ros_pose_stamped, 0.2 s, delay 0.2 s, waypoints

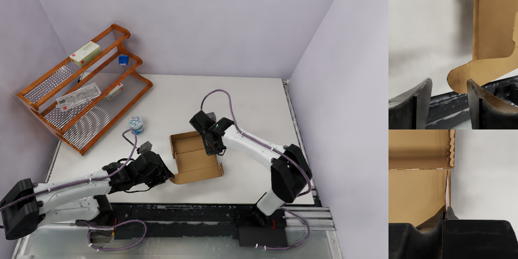R 244 -121 97, 38 -7 -92, 23 -96 17, 2. L 136 67 78, 47 -46 -76, 22 -77 60, 44. Camera -184 1 969, 52 -4 -85, 0 -100 5
right_pose: {position: {x: 0.2445, y: -0.1209, z: 0.0970}, orientation: {x: 0.972, y: 0.131, z: 0.187, w: 0.061}}
right_gripper: {position: 0.0016}
left_pose: {position: {x: 0.1359, y: 0.0670, z: 0.0782}, orientation: {x: 0.919, y: 0.182, z: 0.196, w: 0.289}}
left_gripper: {position: 0.0439}

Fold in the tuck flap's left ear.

right_pose: {position: {x: 0.2425, y: -0.1249, z: 0.0950}, orientation: {x: 0.975, y: 0.126, z: 0.179, w: 0.041}}
right_gripper: {position: 0.0000}
left_pose: {position: {x: 0.1409, y: 0.0520, z: 0.0782}, orientation: {x: 0.916, y: 0.176, z: 0.193, w: 0.303}}
left_gripper: {position: 0.0443}
